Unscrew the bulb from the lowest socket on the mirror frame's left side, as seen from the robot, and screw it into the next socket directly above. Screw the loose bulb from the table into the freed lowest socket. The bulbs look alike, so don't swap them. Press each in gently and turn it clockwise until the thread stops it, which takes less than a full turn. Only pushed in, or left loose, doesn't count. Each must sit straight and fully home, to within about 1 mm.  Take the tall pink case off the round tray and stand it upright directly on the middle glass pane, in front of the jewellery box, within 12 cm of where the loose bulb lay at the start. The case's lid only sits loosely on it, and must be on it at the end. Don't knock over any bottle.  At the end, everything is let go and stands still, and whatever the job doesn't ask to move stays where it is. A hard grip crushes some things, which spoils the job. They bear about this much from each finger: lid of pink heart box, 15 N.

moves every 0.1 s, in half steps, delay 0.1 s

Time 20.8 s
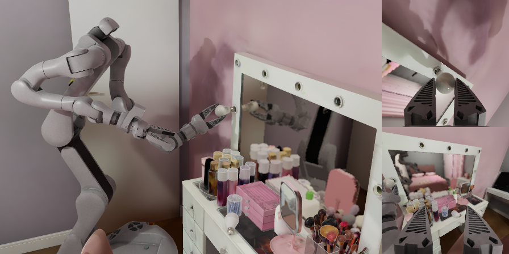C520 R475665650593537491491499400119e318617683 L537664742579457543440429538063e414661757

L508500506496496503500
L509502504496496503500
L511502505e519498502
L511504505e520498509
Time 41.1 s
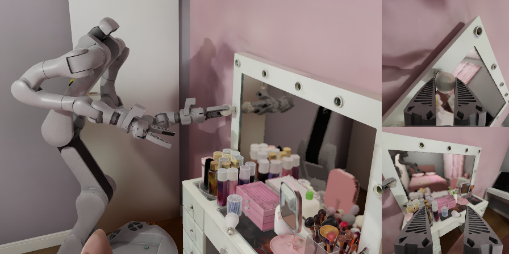C520 R475665650593537491491499400119e318617683 L543663745599484498488434426063e391664786

L500498500500500500505
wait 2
L500500500503500499490
L498500499506502501490
L498500499508502502490
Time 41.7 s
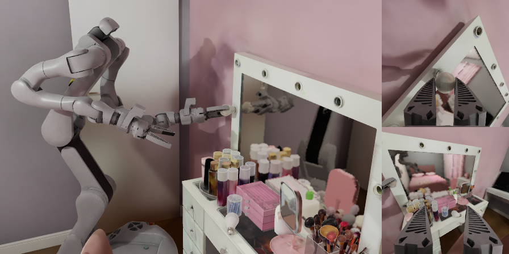C520 R475665650593537491491499400119e318617683 L543663745599485498488434426063e391664786

L498500499511502501490
L498500499512502503490
L498500499512502503490
L500500500500500500490
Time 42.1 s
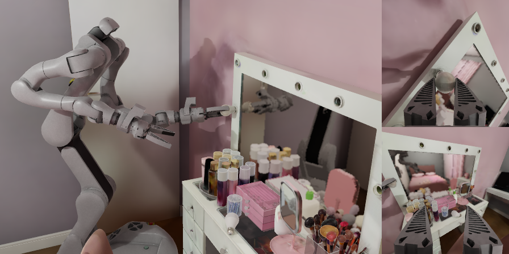C520 R475665650593537491491499400119e318617683 L543663744599487496489438422063e390663788

L500500500500500500490
L502500501
L500500500
L497500501
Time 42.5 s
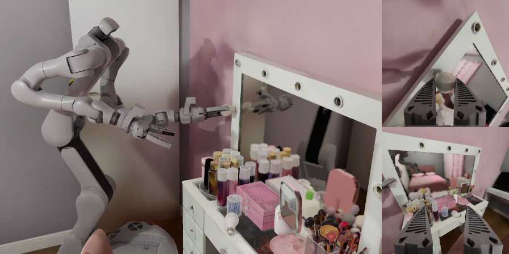C520 R475665650593537491491499400119e318617683 L543663744599487496489438422063e390663788

L496500500
hold
hold
hold
L497502501500500500517
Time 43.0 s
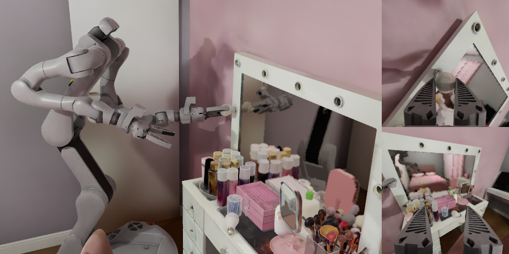C520 R475665650593537491491499400119e318617683 L543663745599487496489438422063e390663788

L497502501500500500517
L497500501500500500513
hold
hold
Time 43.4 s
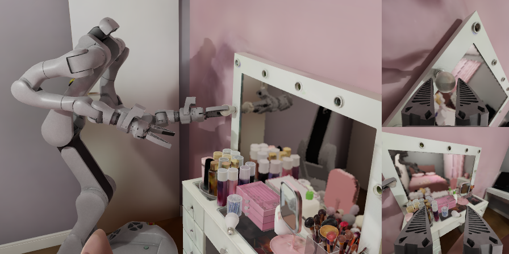C520 R475665650593537491491499400119e318618683 L543663745599487496489438422077e389663788

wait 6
R511514496506508501500 L473504501
R522526491514514502500 L447506499
R530536488518520504500 L429516495504506502500
R535536488519522502500 L426522494505510503500
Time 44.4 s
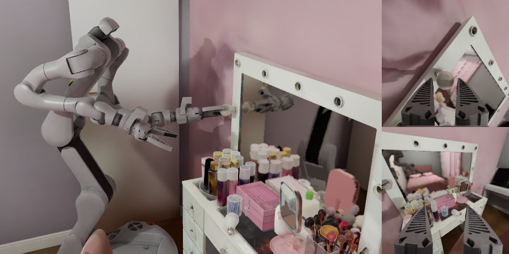C520 R479669649591539486483506402119e322623686 L534663744599487495488439422077e384661791

R532532489517518501500e537550511 L435522493505510503500
R537540487521522503493e548556511 L454528485508520502500
R544548487524526505493 L470532479513530502500
R549550485527528504494 L480536482516534503500e495472575
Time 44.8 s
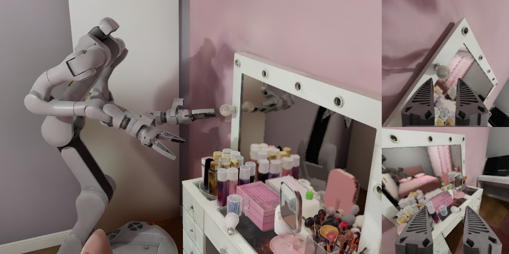C520 R485678646587544478467519408111e330632690 L525667742597488481477444421077e377657799

R533528491517516501500e542542504 L486524487511520505500e496482542
R516506499506504501500e504524469 L494514495503506504500e498494513
R521520492510510502500 L492520489505514503500
R520520494510512502500e525524494 L494518490505514503500e508488530
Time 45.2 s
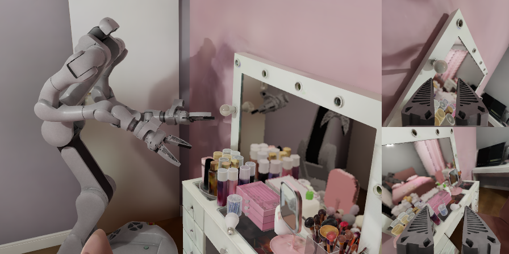C520 R490683644584548474457527414109e338640691 L523670739594490468468448421077e377654808

R529530494515518501500e542532504 L490526489510520502500
R522520495511510501500e528524493 L492518489507514503500e508486530
R514506498504504500500e510518483 L496512498504506502500e504492515
R522518491510512502500 L493518492505514503500
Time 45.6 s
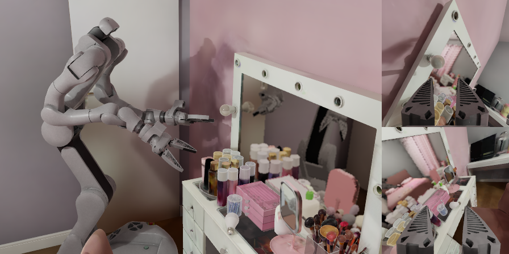C520 R493687643581551471451533419109e344645691 L522672738591492460461451422077e379651814

R520520494511512501494e529522496 L494518495505514503500e511486527
R531528495517516501494e546528502 L491526491512520503500
R539540487521524503500 L484532482514528504500
R533524491515516501500e550526506 L490524489510520502500e521480534
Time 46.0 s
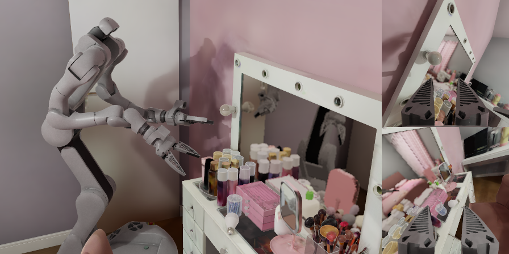C520 R498695641575557467440540431102e352649691 L519676735584496446450456425077e382648820

R535524492517518501500e550526497 L492524489510520502500
R541540484521524503500 L487528485514528504500
R552546483525528503494 L485534484516532503496
R552546483528530502493 L484534482516534503500
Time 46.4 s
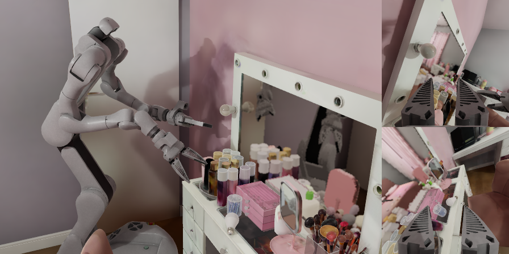C520 R504702639570563465431546444101e363653694 L517679732575501434439460431077e387643827

R554542488528530502493e587522499 L488532483516532503500
R554544488528530502500e582522486 L489530486516532503500
R554542479525528503500 L494524490512524503500
R552544483525530503500 L498518495510518502500
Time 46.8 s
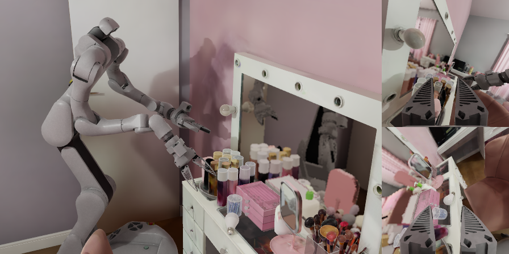C520 R513714634559573464419552472093e383657696 L513686727556511418425466444074e397638833

R555544491528530502494e590504492 L501510498504510500500
R555546491528530502494e588506477 L504504502
R551544476525530503494 L504502502
R550538484523526502500
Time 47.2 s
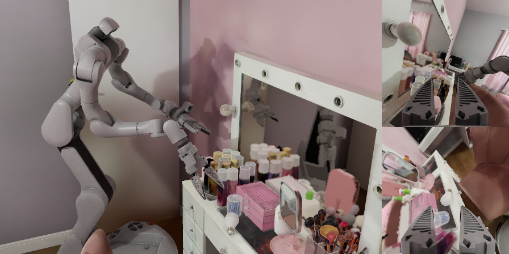C520 R522725631549581467415552500085e399657694 L513687727552513416422467447074e400637834

R539520496515516501500e554500479
R533516500513514502500e540504472
R524520487512514503500
R523518489513514502500
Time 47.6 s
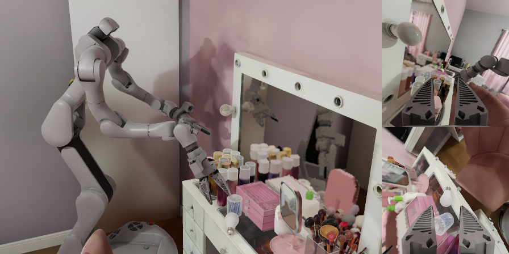C520 R527731630544585471414550515083e410656691 L513687727552513416422467446074e400637834

R521514497511510501500
R518510500507508499500
R514508498506508501495
R512508499506506501495
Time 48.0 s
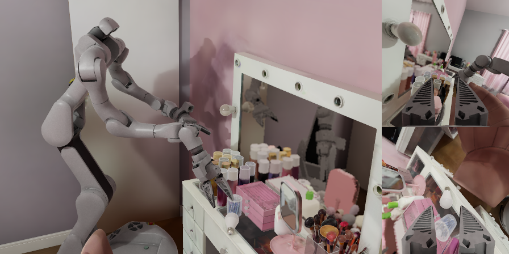C520 R530734629542587473415548523081e417654690 L513687727552513416422467446074e400637834

R512506499504506500500e512500488
R510506498504506500500e510502487
R507506494504504500500
R508506497504504500500
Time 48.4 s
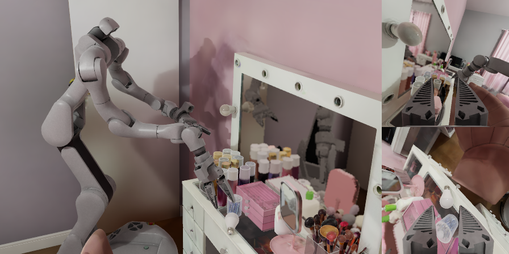C520 R532735629541588475416547527078e419654689 L513687727552513416422467446074e400637834

R505504498
R505500498
R504500497
hold
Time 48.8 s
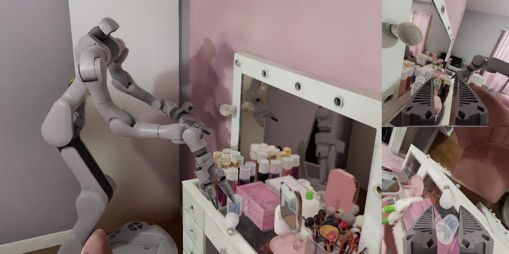C520 R532736629540588475416546528078e421653688 L513687727552513416422467446074e400637834

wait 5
R506518492
R513538486
R516544485
R519536489e518502466
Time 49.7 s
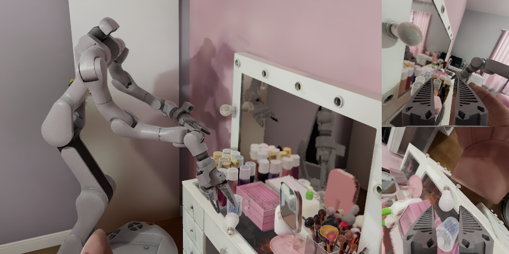C520 R535742627541588475416547529078e423653686 L513687727552513416422467446074e400637834

R516528490e515504467
R510524483
R510518489
R507514494
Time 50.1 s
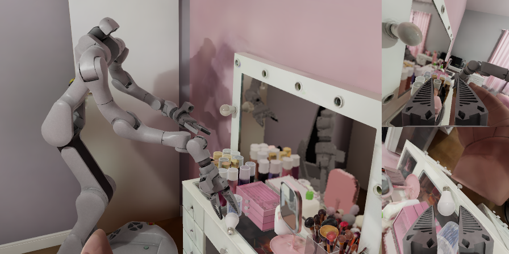C520 R537747625541588475416547529078e426653682 L513687727552513416422467446074e400637834

R506510496
R506510496e504502482
R506510496e503504479
R503510488
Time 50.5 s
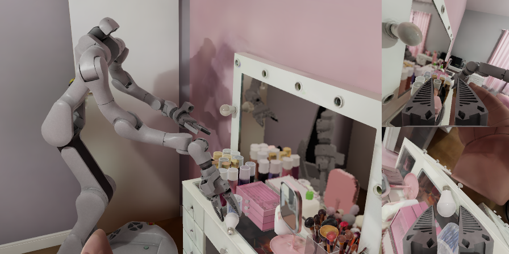C520 R538749625541588476416547529078e427653680 L513687727552513416422467446074e400637834

R505510494
R506506501
hold
hold
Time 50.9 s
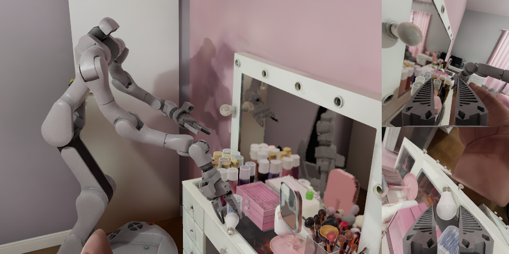C520 R539751624541588475416547529078e428653678 L513687727552513416422467446074e400637834

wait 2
R498500499
R497502501
R497502501500500500495
R497502501500500500495
R497502501500500500489
R497502501502500501489
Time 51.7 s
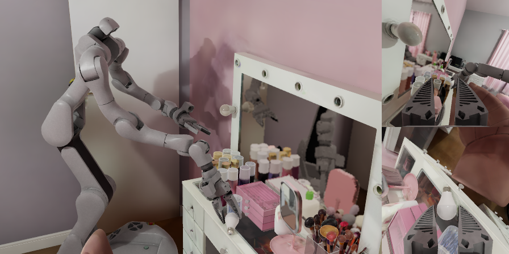C520 R539751624541588475416547529068e429653678 L513687727552513416422467446074e400637834

R498500499500500500489
R498500499500500500489
R497500501500500500489
R500500500500500500489
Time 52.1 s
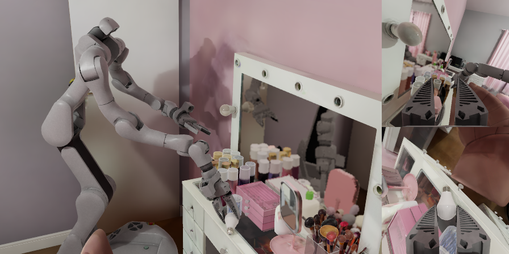C520 R539751624541588475417547529060e428653678 L513687727552513416422467446074e400637834

R500500500500500500495
R500500500500500500495
R500500500500500500495
R500500500500500500505
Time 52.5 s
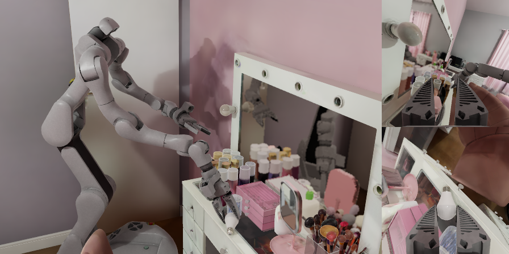C520 R539751624541588475417547529060e427653679 L513687727552513416422467446074e400637834

R500500500
R500500500
R488476507
R474450517
R473428525500490491500
R474420527501482483500
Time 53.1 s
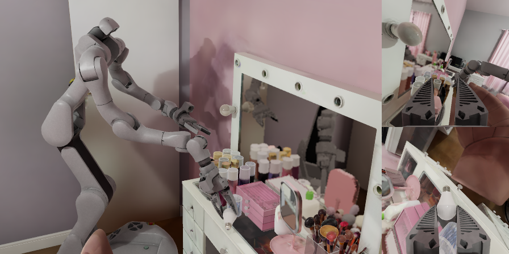C520 R536741626543587476417549528060e420656680 L513687727552513416422467446074e400637834

R475426526499476478500
R478432523499472475500
R479434521499470475500e403528463
R481434517499470475500e409522455
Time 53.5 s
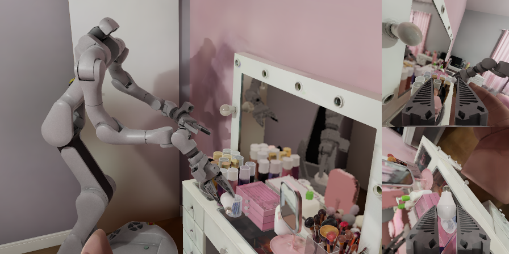C520 R533726631562578486424563514060e403662678 L513687727552513416422467446074e400637834

R482434516497470474500
R482432516497472474500
R482434525497472474500
R482436534499470473500
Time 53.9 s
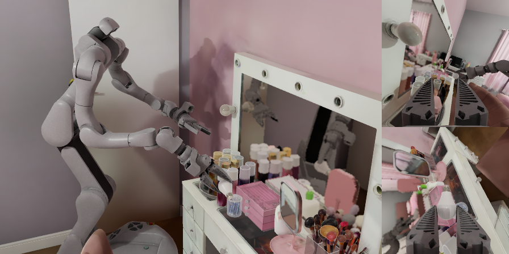C520 R532712634577564499436577499060e388664671 L513687727552513416422467446074e400637834

R482444553501470474500
R482448567500470476500
R485462575502474481500
R486474573503478484500
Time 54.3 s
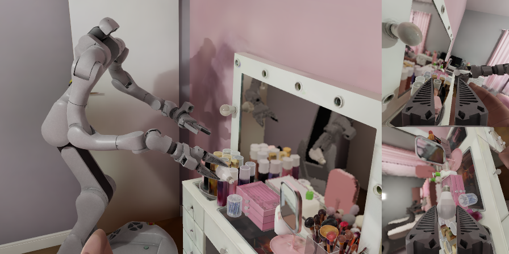C520 R529701646585549516452587489060e379664665 L513687727552513416422467446074e400637834

R488478576504480486500
R491490551503488493500
R491494551503490493500
R491490566504488491500
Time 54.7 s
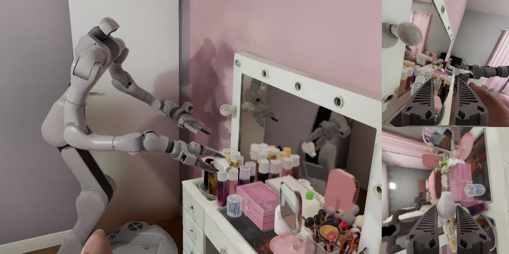C520 R528697657587542525460591487060e375664665 L513687727552513416422467446074e400637834

R489492579504484491500
R493496552503490495500
R492498549501490494500
R492492565502488490500
